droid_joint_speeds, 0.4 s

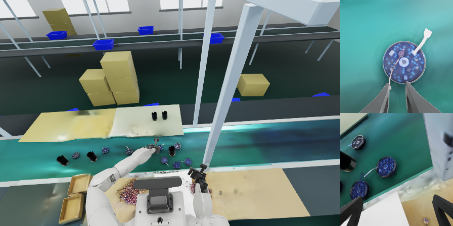R joints 25 2 -6 130 -43 -47 -29, 443 -244 103, 78 1 -62, -32 -86 -41, 89. L joints 54 34 -78 -79 92 38 -35, 706 85 28, 49 -16 -86, -30 -95 0, 21. Camera -47 -53 1291, 70 -1 -71, -4 -100 -4

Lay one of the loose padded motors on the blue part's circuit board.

[0.00, 0.00, 0.00, 0.00, 0.00, 0.00, 0.00, 0.01, 0.10, 0.19, 0.03, -0.41, 0.15, -0.04, -0.21, 0.76]
